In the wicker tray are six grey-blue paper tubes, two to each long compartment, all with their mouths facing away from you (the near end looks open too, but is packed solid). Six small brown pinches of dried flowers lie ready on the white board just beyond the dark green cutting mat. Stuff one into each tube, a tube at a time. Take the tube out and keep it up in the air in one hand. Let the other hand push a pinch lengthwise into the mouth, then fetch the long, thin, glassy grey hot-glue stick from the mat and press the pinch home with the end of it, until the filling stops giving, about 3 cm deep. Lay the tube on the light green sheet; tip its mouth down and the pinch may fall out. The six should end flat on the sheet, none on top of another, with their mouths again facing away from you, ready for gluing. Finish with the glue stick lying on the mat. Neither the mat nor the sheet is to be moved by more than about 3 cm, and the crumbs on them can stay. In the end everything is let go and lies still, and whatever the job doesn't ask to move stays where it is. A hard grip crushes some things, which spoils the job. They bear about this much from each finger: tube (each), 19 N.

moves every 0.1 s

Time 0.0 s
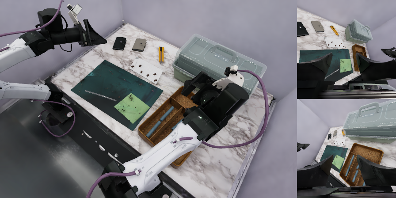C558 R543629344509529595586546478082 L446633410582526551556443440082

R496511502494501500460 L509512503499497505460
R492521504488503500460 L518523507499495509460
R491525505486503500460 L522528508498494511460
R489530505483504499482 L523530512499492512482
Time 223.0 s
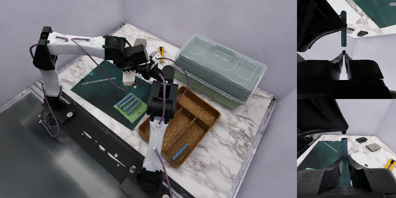C558 R484675407419489558559498581017 L481656408518575564402520504004

hold
hold
hold
hold
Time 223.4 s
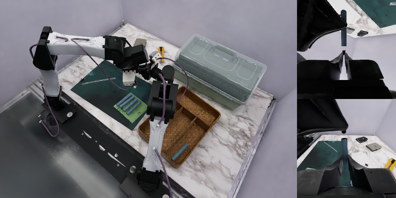C558 R484675407419489558559499581017 L481656408518575564402519504004

hold
L500502499
L501503499
L502506499
L503507499
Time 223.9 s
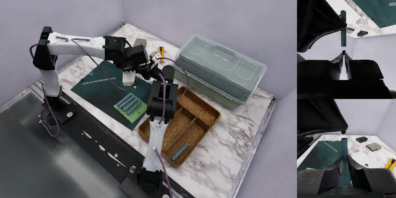C558 R484675407419489558559499581017 L481657408517575564402519504004

L503508499
L503509499
L503508499
L503508499
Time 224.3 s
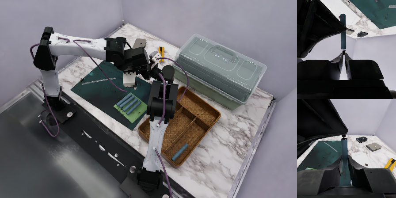C558 R484675407419489558559499581017 L481659407517575564402519505004

L503507499
L503507499
L503505499
L502503499
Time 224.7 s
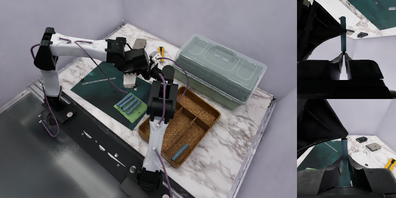C558 R484675407419489558559498581017 L482661407517575564402519505004

L502502499
L501501499
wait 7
L500496501499499500524
L499492501499500500524
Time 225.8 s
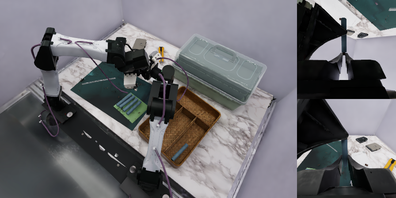C558 R484675407419489558559498581017 L482661407517575564402519505017

L497486502499500500520
L496477502
L496470503
L496465503
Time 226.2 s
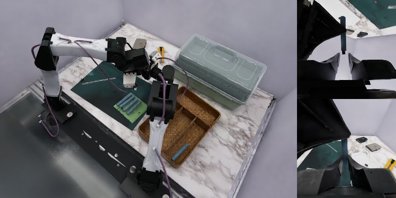C558 R484674407419489558559498581017 L482659407517575564402518505028

L483467507496496495500
L471470511492492492500
L465482510488487488500
L462489509485483483500
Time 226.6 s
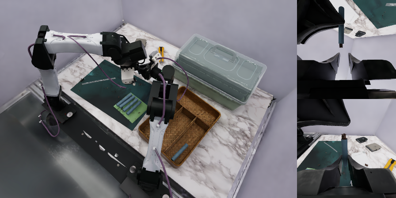C558 R484674407419489558559498581017 L477654409516577562403523497028

L463502505483482482500
L468512501481482482500
L473514500480482480500
L476512500481481478500
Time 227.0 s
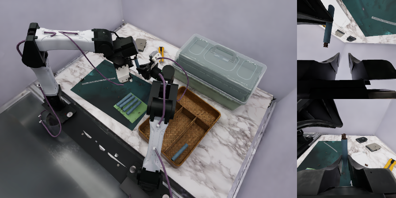C558 R484674407419489558559498581017 L466660411515583553408531476028

L478510500481481477500
L479508499481481477500
L480508499481481477500
L481509499481481477500
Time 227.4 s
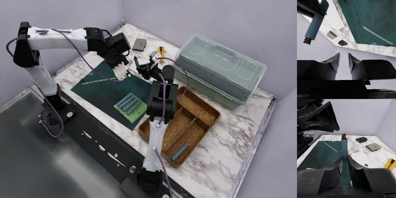C558 R484674407419489558559498581017 L458665411518588543420539454028

L482510498482482477500
L483511498482482476500
L485511498482482476500
L487511497482482476500
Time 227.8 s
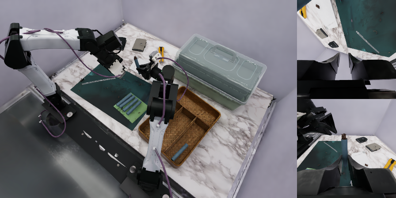C558 R484674407419489558559498581017 L449672412524591535437542434028

L491511497482482475500
L492512496482483475500
L494513496482483475500
L496512497483483475500
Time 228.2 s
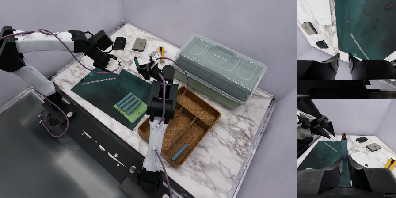C558 R484674407419489558559498581017 L443679412532591527458538418028

L499512496483483475500
L500512496483483475500
L501512496484483474500
L502512497484484474500
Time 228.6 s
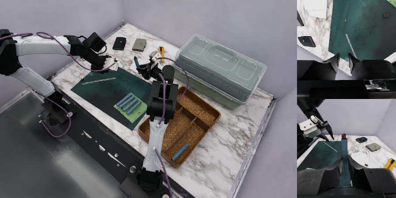C558 R484674407419489558559498581017 L437688411540589520481530406028

L504512497484484474500
L505511498485484474500
L510502499490489478500
L511500499491490478500
